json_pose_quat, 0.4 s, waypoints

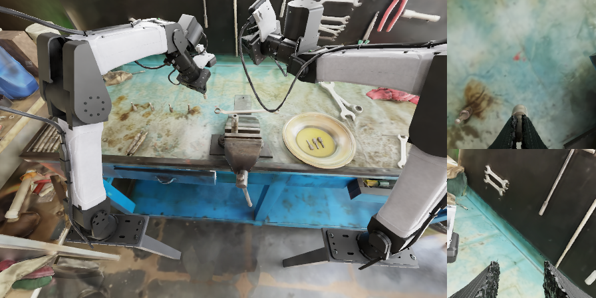R 501 -16 293, 74 66 -13, 66 -68 32, 35. L 464 126 127, 31 -25 -92, -49 -87 7, 6. Camera -87 2 563, 56 6 -83, 7 -100 -3
{"right": {"position": [0.501, -0.016, 0.293], "rotation": [0.134, -0.647, -0.379, -0.648], "gripper": 0.035}, "left": {"position": [0.464, 0.126, 0.127], "rotation": [0.087, 0.949, -0.240, 0.187], "gripper": 0.006}}

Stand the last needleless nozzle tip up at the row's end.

{"right": {"position": [0.537, -0.038, 0.273], "rotation": [0.115, -0.659, -0.380, -0.639], "gripper": 0.036}, "left": {"position": [0.478, 0.120, 0.044], "rotation": [0.049, 0.956, -0.217, 0.193], "gripper": 0.000}}
